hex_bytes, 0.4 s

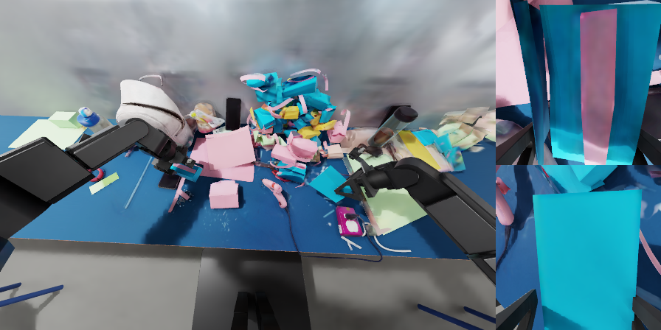R 324 490 199, -46 88 11, 75 32 57, 70. L -267 526 308, 3 99 15, -38 15 -91, 68. Base. Camera 602, 0 87 50, 100 0 0

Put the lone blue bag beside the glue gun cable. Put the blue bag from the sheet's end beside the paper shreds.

80A55B8878567486635408D3A647B48177B26F9573800800800
